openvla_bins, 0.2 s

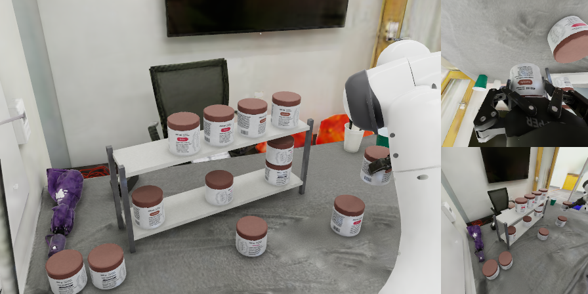R 517 72 1259, -18 37 91, -95 17 -25, 86. Camera 843, 0 -88 -48

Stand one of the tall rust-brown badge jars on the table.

151 126 132 128 131 129 134
